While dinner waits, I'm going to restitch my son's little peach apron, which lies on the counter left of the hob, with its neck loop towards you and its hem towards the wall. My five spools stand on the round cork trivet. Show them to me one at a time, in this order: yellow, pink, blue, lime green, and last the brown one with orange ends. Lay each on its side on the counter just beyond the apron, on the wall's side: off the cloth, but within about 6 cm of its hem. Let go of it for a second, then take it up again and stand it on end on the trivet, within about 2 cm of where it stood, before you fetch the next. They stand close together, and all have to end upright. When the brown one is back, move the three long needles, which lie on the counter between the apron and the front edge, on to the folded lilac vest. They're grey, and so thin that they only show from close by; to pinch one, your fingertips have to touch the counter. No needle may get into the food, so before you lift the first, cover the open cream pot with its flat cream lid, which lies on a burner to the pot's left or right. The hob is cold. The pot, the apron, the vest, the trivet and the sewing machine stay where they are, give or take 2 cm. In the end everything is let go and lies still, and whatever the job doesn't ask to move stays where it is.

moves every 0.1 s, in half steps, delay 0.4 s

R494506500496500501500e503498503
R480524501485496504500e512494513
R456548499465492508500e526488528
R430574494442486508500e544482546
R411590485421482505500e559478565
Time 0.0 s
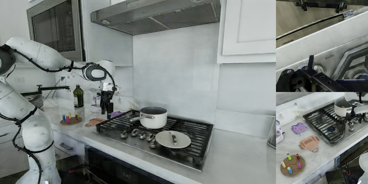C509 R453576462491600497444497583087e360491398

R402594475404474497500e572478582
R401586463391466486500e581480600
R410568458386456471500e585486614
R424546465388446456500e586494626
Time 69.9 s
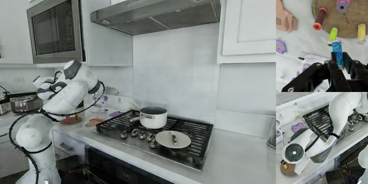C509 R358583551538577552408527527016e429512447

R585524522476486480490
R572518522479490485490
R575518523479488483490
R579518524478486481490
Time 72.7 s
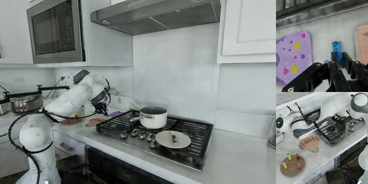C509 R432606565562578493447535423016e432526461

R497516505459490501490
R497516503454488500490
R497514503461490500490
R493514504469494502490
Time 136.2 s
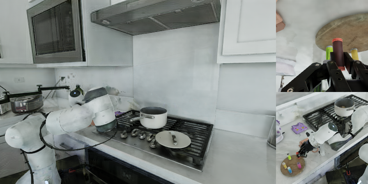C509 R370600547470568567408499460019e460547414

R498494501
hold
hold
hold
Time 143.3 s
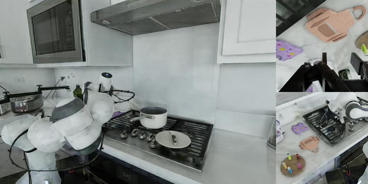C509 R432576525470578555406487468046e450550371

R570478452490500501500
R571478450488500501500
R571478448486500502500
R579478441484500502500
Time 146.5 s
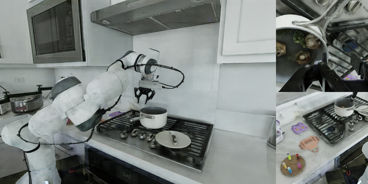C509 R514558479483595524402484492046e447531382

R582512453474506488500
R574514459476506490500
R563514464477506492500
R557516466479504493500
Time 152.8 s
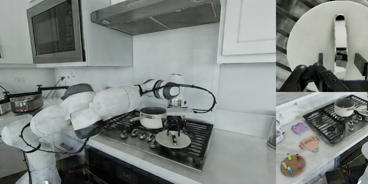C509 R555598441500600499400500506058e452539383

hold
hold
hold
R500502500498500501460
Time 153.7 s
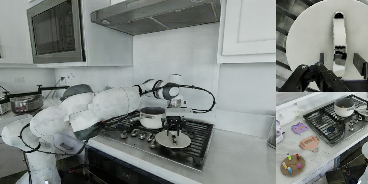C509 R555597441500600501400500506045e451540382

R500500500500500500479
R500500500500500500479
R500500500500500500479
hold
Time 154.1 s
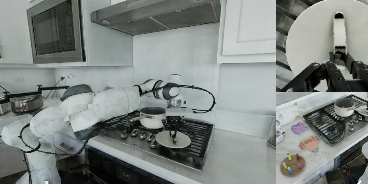C509 R555597441500600501400500506022e451540382

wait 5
R499488498
R501476496
R502444493
R502412491
R500374500
R494348508
R482340532
R472342551
R465368568
R462394575
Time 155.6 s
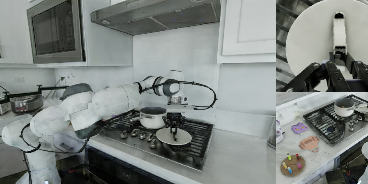C509 R556588441501600502400501508022e451537384

R463418568
R461440571
R459452571
R459460569
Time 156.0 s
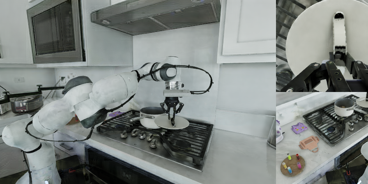C509 R553571451502600501400502506022e451531393

R455462572
R455464577
R455466572
R454468575
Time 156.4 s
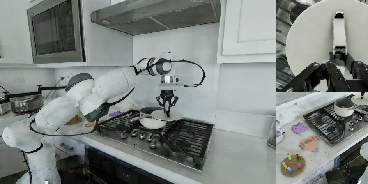C509 R548566463502600501400502506022e452529399

R454470575
R457472570
R460474565
R463476556
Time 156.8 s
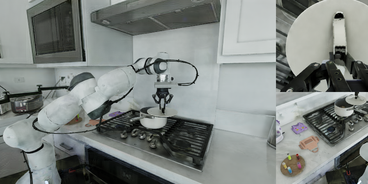C509 R543566476501600501400501506022e452529405

R469478546
R476480533
R480480526499504502490
R484480519
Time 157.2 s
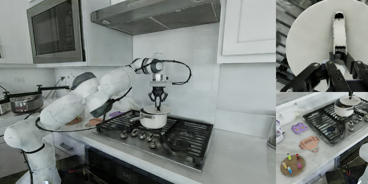C509 R538566488501600501400501505022e453528410

R489478511
R490478509
R490478509
R491480511
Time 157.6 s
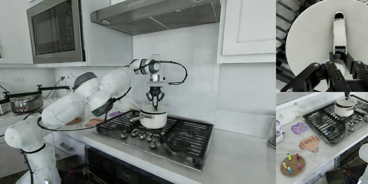C509 R535567494501600500400501506022e453529413

R491484511
R492486510
R494484508
R495482504
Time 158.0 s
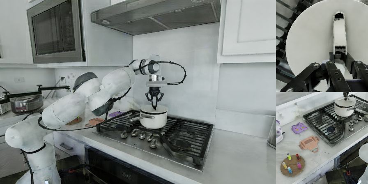C509 R534567496501600500400501506022e453529415

R496480501
R498480501
R498480501
R498480501
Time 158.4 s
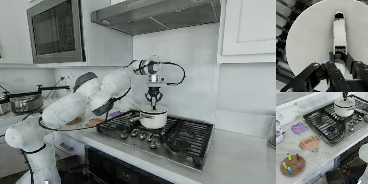C509 R533568498501600499400501506022e453529415

R498480501
R499482498
R499486498
R502492499
hold
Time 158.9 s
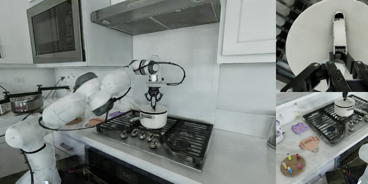C509 R533567498499600501400499507022e453528416

hold
R499506498
R499504498
hold
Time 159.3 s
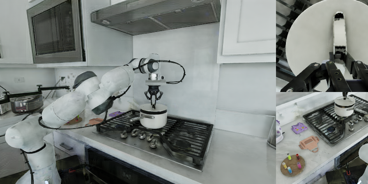C509 R533565498500600500400500508022e452527416

hold
hold
R499508498
R497514497
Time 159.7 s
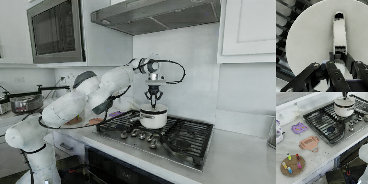C509 R533565498500600500400500508022e452527416

R498518499
R498522499
R498522501
R499522502
R499522502
R499522502
R499520502
R499520502
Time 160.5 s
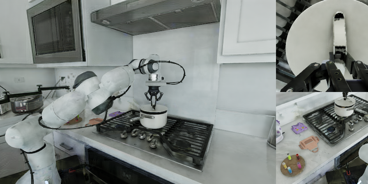C509 R533567497500600499400500507022e452528416

R497520505
R497520505
R497518505
R497514505
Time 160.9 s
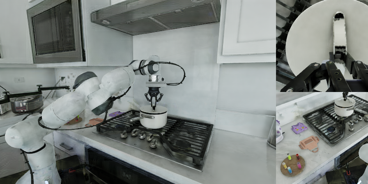C509 R533568497500600499400500507022e453528415

R499514502
R499514502
R499514502
R499512502
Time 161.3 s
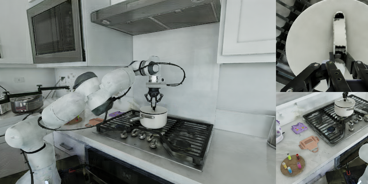C509 R533569497500600500400500507022e453528415

R498512501
R498510499
R498508499
R498508501
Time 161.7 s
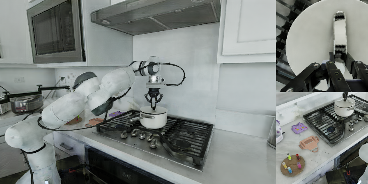C509 R533570498501600500400501506022e453528414

R498508501
R498508501
R498508501
R500508500
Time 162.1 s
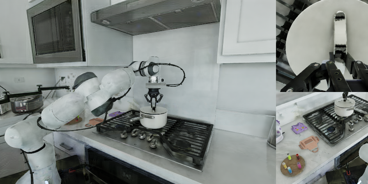C509 R533570497500600501400500507022e453528413

R499508498
R499508498
hold
hold
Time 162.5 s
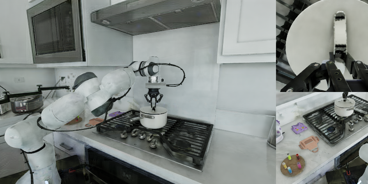C509 R533570498501600501400500507022e453529413

hold
R499502498498500501522
R499502498498500501522
R499502498498500501522
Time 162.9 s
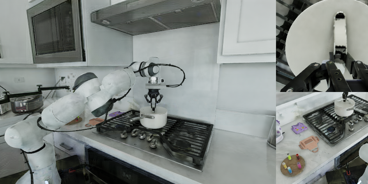C509 R533571498500600501400500507022e453529413

R502496499499500498514
R502486501499500498506
R502482501
R502482501
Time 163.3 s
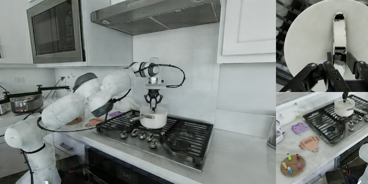C509 R532572497499600500400499507039e453529413

R502484499
R504484499
R503490497
R501494498
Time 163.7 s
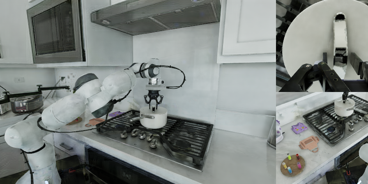C509 R532573498499600500400499507044e454530413

hold
R499488498
R499472498
R497448503501498504500
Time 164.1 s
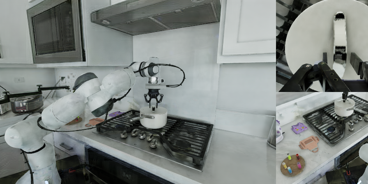C509 R533570498500600500400500507044e453529413

R495428505502496506500
R478440533502494508500
R464460559505494509500
R452484582505494509500
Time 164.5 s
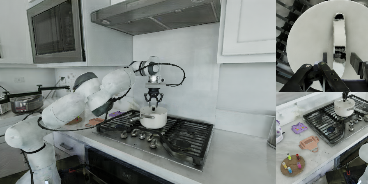C509 R533568497500600500400500508044e453528416

R461500569503494510500
R460510567503496510500
R458514567503498512500
R452516575503500512500
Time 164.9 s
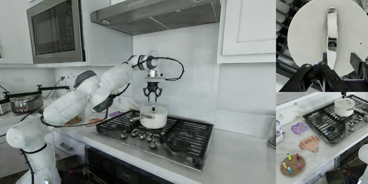C509 R529559504499600500400499506044e451527423

R460516565505500511500
R451522565505500511500
R443528563506500513500
R435534565506500515500
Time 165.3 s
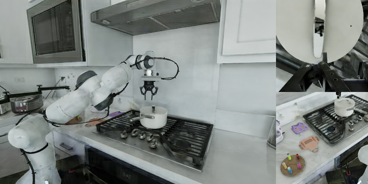C509 R523559514497600500400497503044e449527431

R444536555504500514500
R435542551504500514500
R426546549506498513500
R416548550506498513500
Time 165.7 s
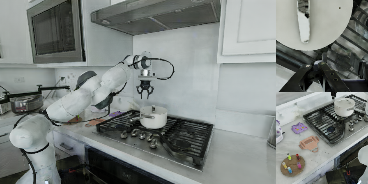C509 R516559523495600500400495502044e448527436

R429542542508498512500
R425542537508498512500
R420544534509498512500
R411546537509498512500
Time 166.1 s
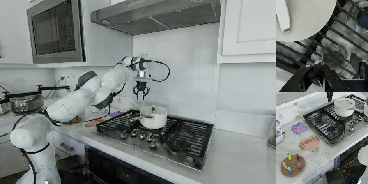C509 R507563530491600499400491501044e448528437

R423542529509498512500
R418542526509498512500
R413542524509498512500
R403544524510498514500
